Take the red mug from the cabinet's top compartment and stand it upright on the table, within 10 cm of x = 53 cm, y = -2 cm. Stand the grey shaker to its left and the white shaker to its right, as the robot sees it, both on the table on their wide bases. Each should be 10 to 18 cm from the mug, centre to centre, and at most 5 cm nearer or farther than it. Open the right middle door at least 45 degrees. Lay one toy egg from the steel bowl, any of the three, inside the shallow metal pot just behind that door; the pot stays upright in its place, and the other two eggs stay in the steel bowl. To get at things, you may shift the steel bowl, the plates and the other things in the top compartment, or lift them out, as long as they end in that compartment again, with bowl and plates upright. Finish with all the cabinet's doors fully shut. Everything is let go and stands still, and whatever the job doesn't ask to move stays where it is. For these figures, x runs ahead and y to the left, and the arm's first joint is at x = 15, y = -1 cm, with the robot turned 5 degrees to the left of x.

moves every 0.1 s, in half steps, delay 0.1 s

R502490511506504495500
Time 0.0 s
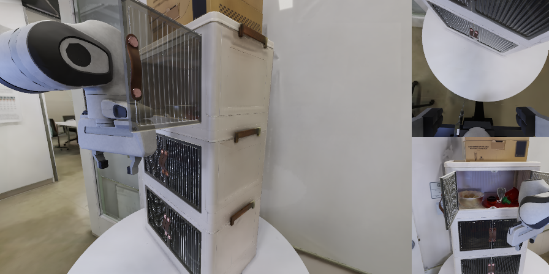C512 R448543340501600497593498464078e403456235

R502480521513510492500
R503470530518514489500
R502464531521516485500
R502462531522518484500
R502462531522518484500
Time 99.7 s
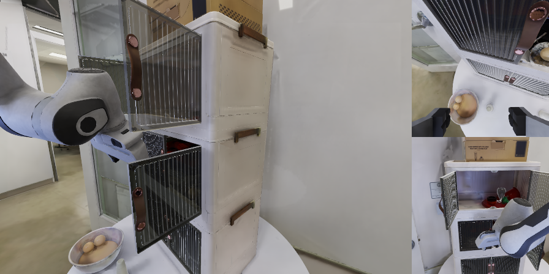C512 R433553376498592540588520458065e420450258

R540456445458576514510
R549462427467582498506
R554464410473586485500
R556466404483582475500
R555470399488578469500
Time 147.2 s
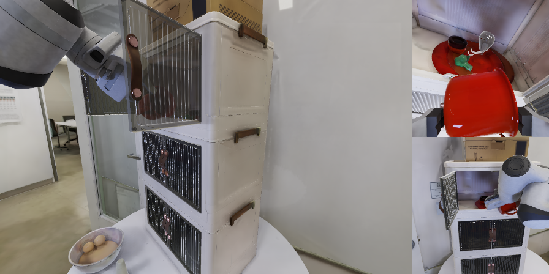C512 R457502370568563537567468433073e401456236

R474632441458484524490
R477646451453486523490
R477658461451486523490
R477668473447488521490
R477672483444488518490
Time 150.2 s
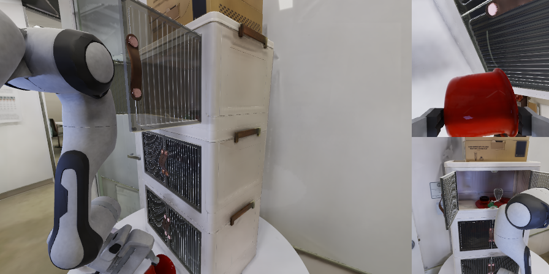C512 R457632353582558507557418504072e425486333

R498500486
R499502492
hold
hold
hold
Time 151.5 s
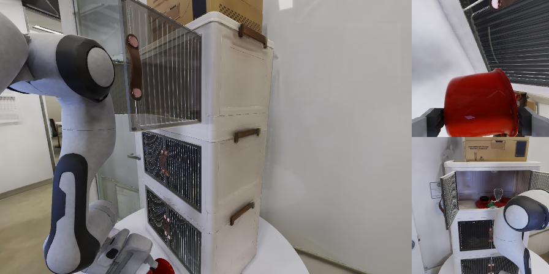C512 R457635351583556506556417504072e425489334

R500548510
R500544510
R501542508
R500540507
R500540507
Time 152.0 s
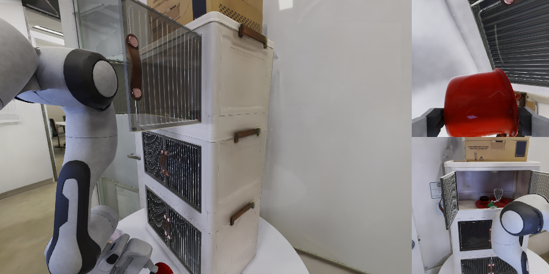C512 R457639351583555506555417504072e425493337

R500536507
R501532508
R501528508
R501526508
R501526506
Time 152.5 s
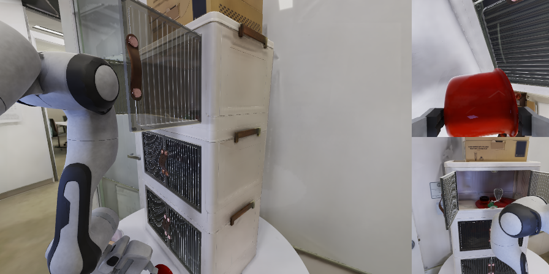C512 R457640351583555506555417504072e425495338

R501526506
R501524506
R500520503
R500512503
R500500500
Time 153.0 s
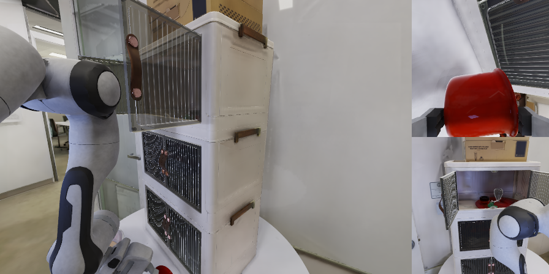C512 R457643352584555506554416505072e425497339

R500500500500500500490
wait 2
R500500500500500500514
R498500499500500500506
R498500499500500500505
hold
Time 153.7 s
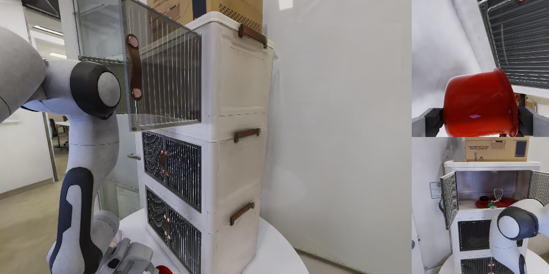C512 R457643352584554506554416505075e425497339

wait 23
R496504499501500506500
R490512500499500512500
R484518501498500516500
R480524500499500519500
R480526503499500522500
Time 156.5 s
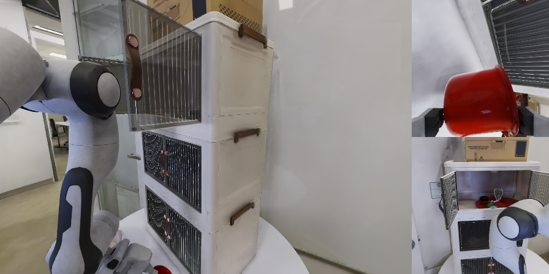C512 R456644352582556506556417505076e424498339

R482528504498500523500
R482530504499502524500
R485532504499502524500
R478526503500502520500
R469522502500502517500
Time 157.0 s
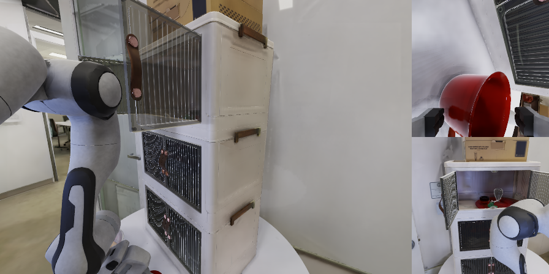C512 R452647352576564506564423505076e425498339

R460518500501500513500
R453514500499500512500
R454506496498502509500
R456496492497502508500
R461466489498504506500
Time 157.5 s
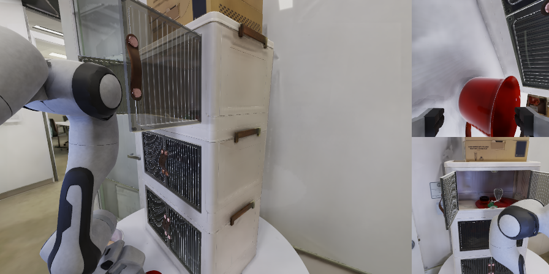C512 R446648353573568507568427506076e425497339

R464436488
R468416489
R473406490
R483426490
R491450488494498501500
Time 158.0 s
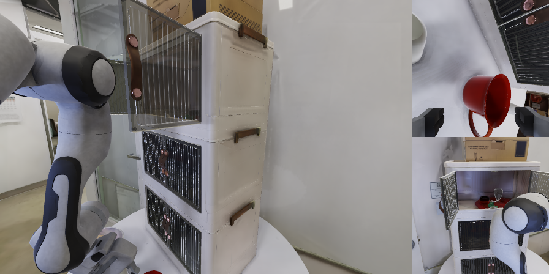C512 R440640353572569507569428503076e424490335

R497474488493498500500
R497492488492500501500
R496500489492500501500
R496500492492500501500
R496500495494498501500
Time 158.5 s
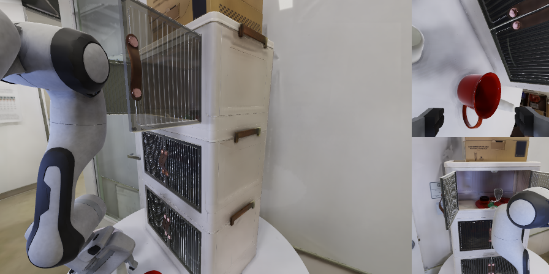C512 R439635352572569507569428503076e423485332

R498500496
hold
hold
hold
hold
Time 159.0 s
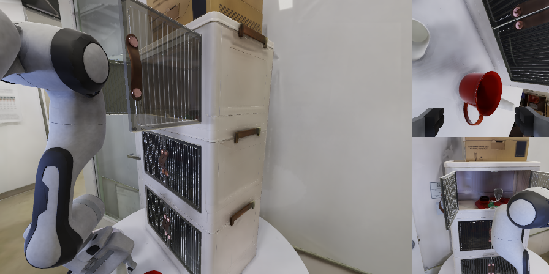C512 R439635351572569506569428506076e423485332

hold
hold
hold
hold
hold
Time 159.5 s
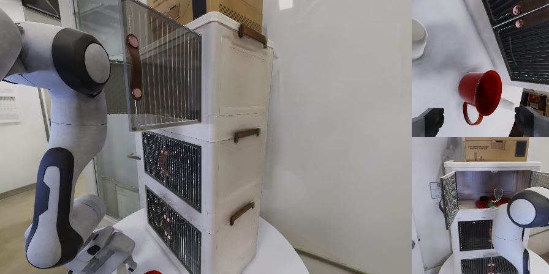C512 R439635351572570505569428505076e424485332

hold
R482498507491488498500
R467496511483474500500
R444494518471458499500
R428490524465446497500
R417488525461438496500
R410488528459436495500
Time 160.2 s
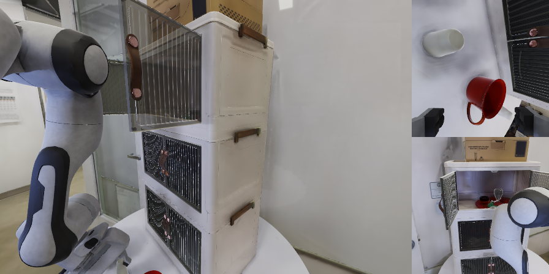C512 R432635353569571510566432531076e422484332

R407488528459434495482
R407490528458434494482
R404494529459434492472
R403498530457436491489
R396504533456436492482
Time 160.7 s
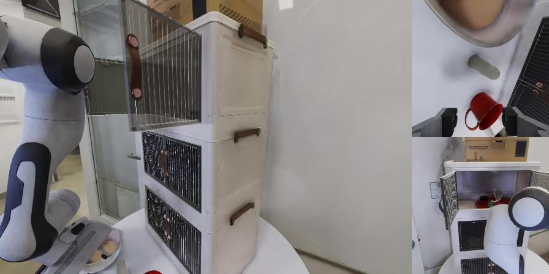C512 R415632357565574518542446573038e415483331

R392508535454438491500
R389516535454440491500
R389524535455442494500
R400532531459450495500
R413538528464456495500
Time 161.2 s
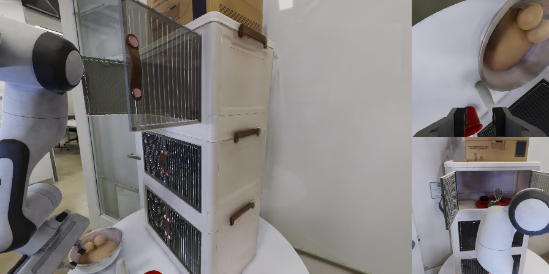C512 R396630362560577521505470595027e409483331

R441538519476474495500
R466536512486486495500
R482532507492496497500
R489528504
R491524506
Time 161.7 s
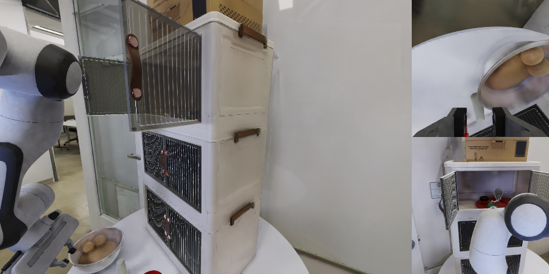C512 R388632364558579521489482598027e406486333

R490522507
R491520506
R494516505
R498510503
R500504503
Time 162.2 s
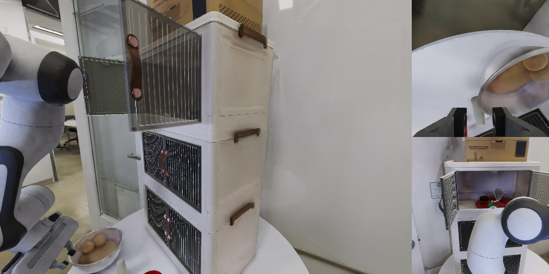C512 R387635365558579519490484598027e405488334

hold
R503494500
R501494498
R501494498
R501494498
R501494498
R501494498
R501494498
R501494498
R501494498
R501494498
R502496497
R501496496
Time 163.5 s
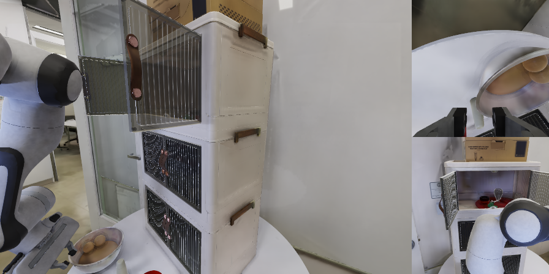C512 R387636366558579520490483598027e405489334

R502498494
R501498496
hold
hold
hold
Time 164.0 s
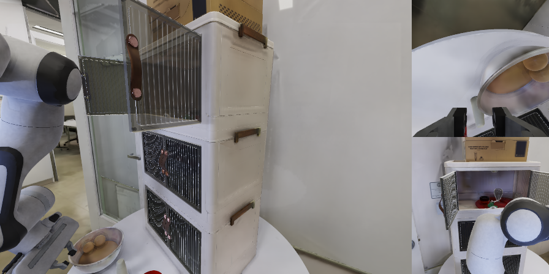C512 R387635365559579520490483598027e405489334

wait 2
R508516503
R518528506
R527542510
R533554512
R531562515
R527566517
R514556518
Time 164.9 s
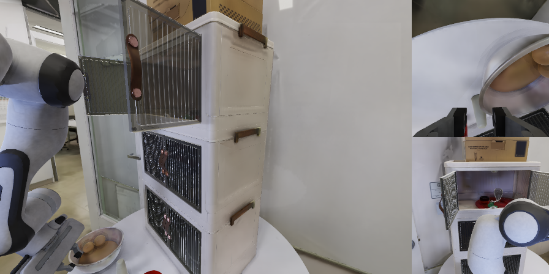C512 R392638365560578518490485598027e406490335

R510554520505500504500
R510550520506500505500
R510548520506500505500
R509544519504500505500
R507544518
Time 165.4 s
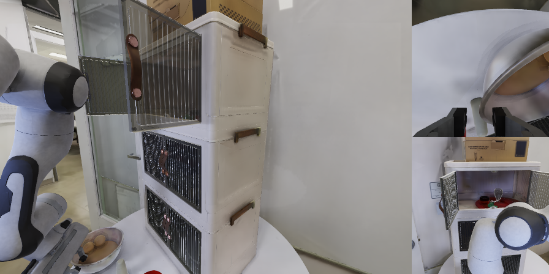C512 R395642366560578519489485598027e406494337

R507544518504500505500
R509546519504500505500
R511546518505500504500
R508544516505500504500
R505540514504500505500
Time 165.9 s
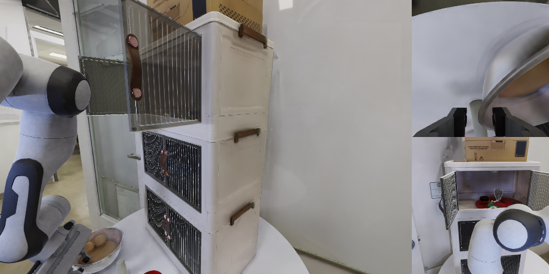C512 R397645367560578519489485598027e406496338

R501536513504500505500
R501532513504500505500
R501530513505500504500
R501530513505500504500
R502528511
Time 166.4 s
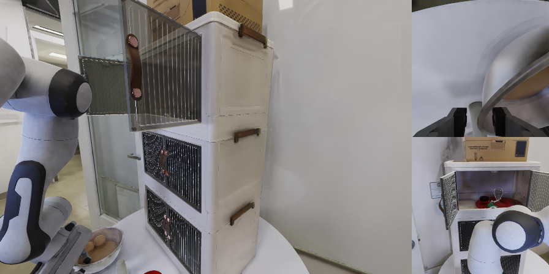C512 R397646367559578519489484598027e407497339

R502522507
R499514504
R499504502
R497496500
R497492500
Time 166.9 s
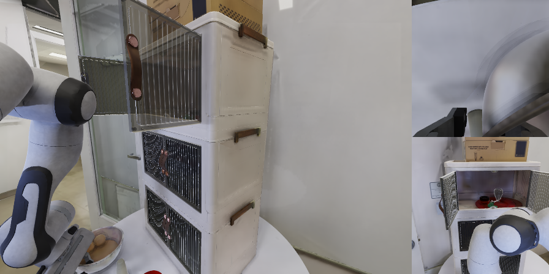C512 R397650368559579520490483598027e408501340

R497492500
R497492500500498500472
R497492500500498500472
R497492500500500500486
R498494499
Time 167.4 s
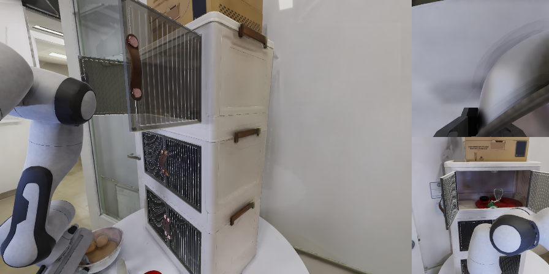C512 R397650369558579520490483598003e408501340

R500494497
R500494497
R500494497
R500494497
R500494497
R500494497
R501494498
R502496497
R502496497
R502496497
R502496497
R502496497
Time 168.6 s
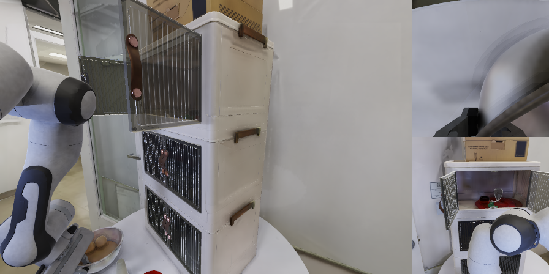C512 R397650369558579520490483598003e408500340

hold
hold
hold
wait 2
R500478503
R499456502
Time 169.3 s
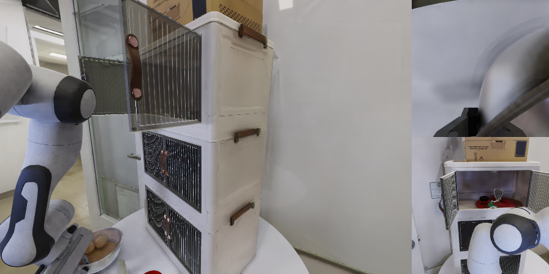C512 R397649368558579519490483598003e408499340

R503422500
R506394499
R518362493
R531340488
R543324482
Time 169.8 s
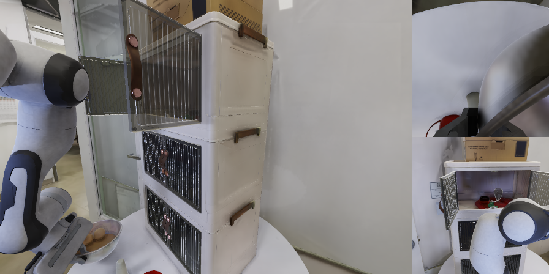C512 R397636369559578519490483598003e409488333

R551314478
R555310476
R555310476
R554310478
R553312482504496501496
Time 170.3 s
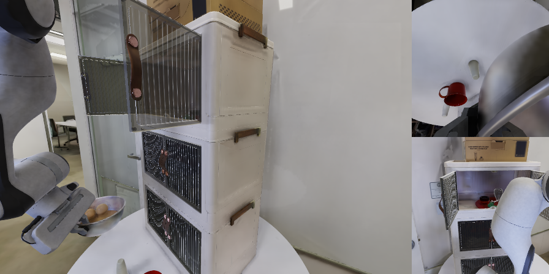C512 R405604366559579517492485598003e413463309

R552312484506494499496
R552312486506494499496
R553312489507496498496
R553312492507496498496
R557314497508496496496
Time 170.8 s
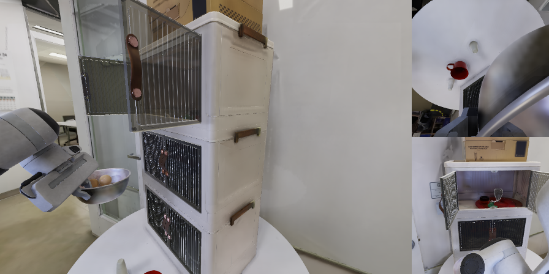C512 R413571364558580518491485598003e409450273

R561314498506496495496
R563318502506496495496
R561322505505496494496
R559330514506496492496
R558336523506496492496
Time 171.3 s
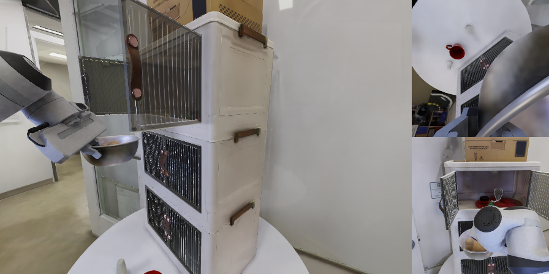C512 R426539363559578522489481598003e407452244

R554352528506496492496
R552364531505496494496
R549382534503498492496
R551394535503498492496
R557406544503498490496
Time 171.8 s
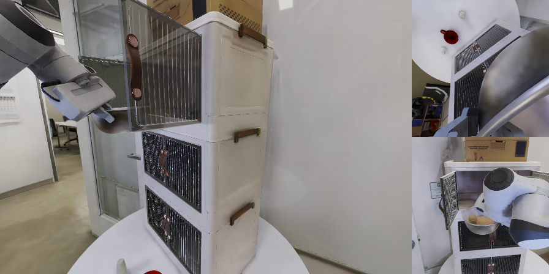C512 R435515366560575527485477596003e408455235

R563412549502498487496
R574420562505498484496
R581428575504500481496
R585444590504500481496
R587458604506498482496
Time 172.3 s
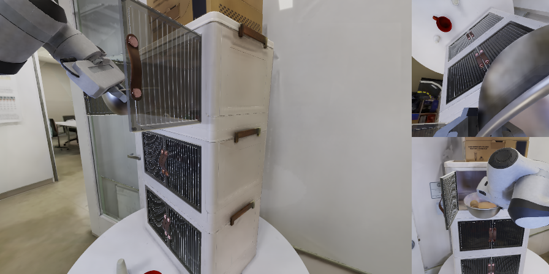C512 R444502371564571531482474595003e408455237

R586476613505498484496
R585486615505498484496
R580492611505500484496
R574494609506500485496
R563502606511502488496
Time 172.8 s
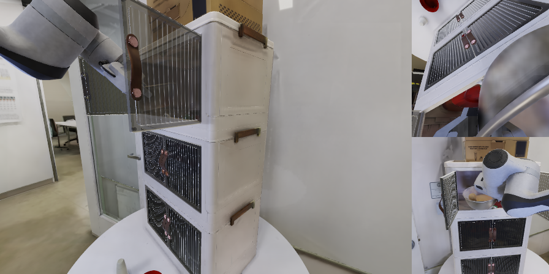C512 R457499384568565534478474594003e410451250

R555508608513502492496
R541518602514502498496
R532524598513502502496
R524528592514502505496
R522528588515504506496
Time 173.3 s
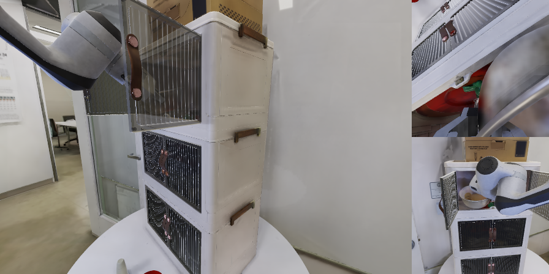C512 R462503397568563537478470593003e413449263

R520528584516504505496
R521528583516504505496
R522520568513502502496
R522510554508502499496
R522500541507502498496
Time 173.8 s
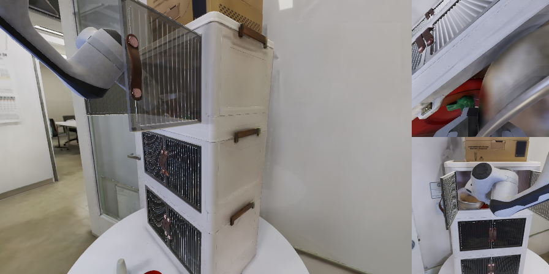C512 R461509406564565540480463591003e416449271

R521494533505502496496
R520492530506502495496
R521494528505502496496
R518498526505502496496
R512502521
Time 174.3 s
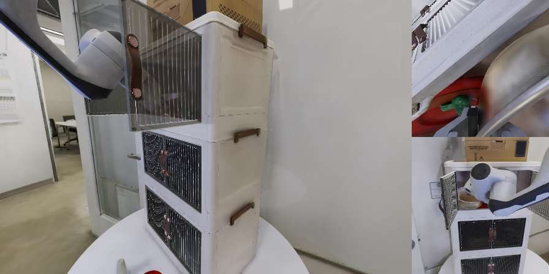C512 R463508408565564541480462590003e417450274

R507504515
R500502507
hold
R496496495
R496496492
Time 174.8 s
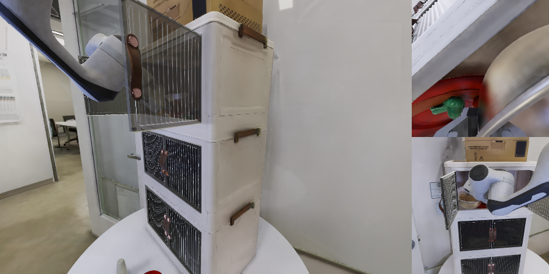C512 R465509411566563542480461590003e418450277

R496496492
R496496492
R499496492
R499496492
R499498492
R499500492
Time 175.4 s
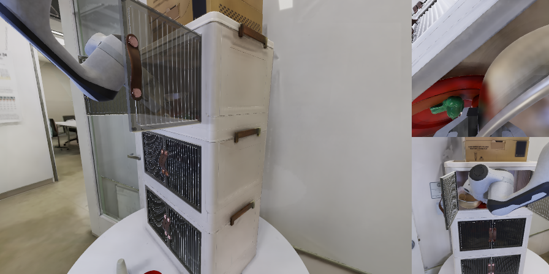C512 R464508411566563542480461590003e418450277

R499502492
R500504493
R500504493
R499504494
hold
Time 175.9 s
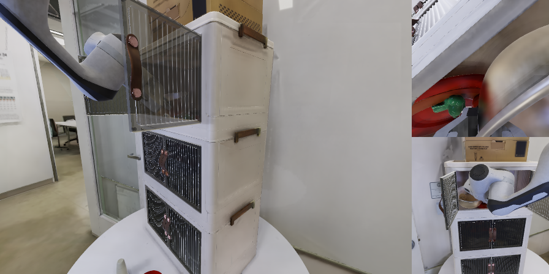C512 R464508411566563542480461590003e418450276

hold
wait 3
R496506505500500507496
R492512507501500513496
R487518511500500520496
R485524514501500523496
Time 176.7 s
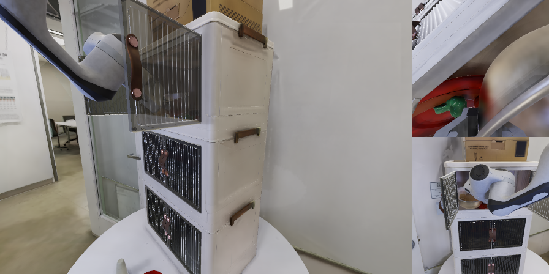C512 R464509410565564541482460590003e418450276

R488526513496498522496
R492526514490494520496
R503520510484492515496
R513514509480492510496
R522508507479494505496
